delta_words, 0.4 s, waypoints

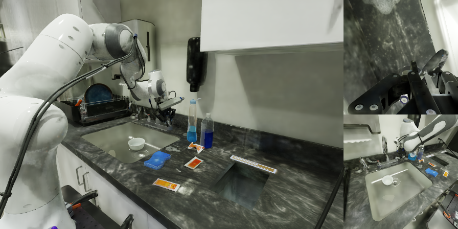R -20 350 1038, 22 96 15, -85 26 -45, 25. Camera 404, 0 27 96, 100 0 0

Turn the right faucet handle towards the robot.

R left 1 down 5 away 1 tipnear 2 close 1
